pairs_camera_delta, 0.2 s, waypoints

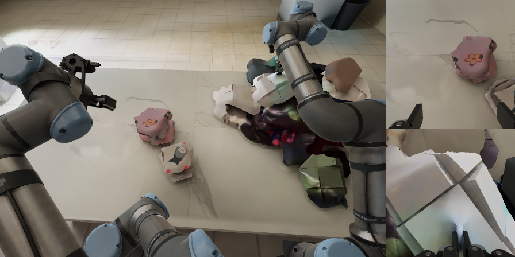R 450 -294 1034, 5 60 80, 15 -79 59, 9. L -314 -71 667, 2 15 99, 100 6 -3, 88. Camera 905, -1 -62 -79

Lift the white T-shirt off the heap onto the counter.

R: position x=+0 y=+0 z=+0 rotation rx=+0.1 ry=+0.0 rz=+0.0 grip=-9
